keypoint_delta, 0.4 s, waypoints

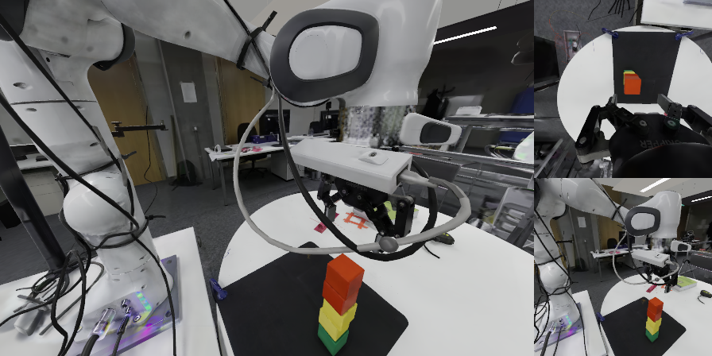R 144 213 245, 0 100 0, -54 0 84, 87. Camera 540, -1 37 93, 100 3 0

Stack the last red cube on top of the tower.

done
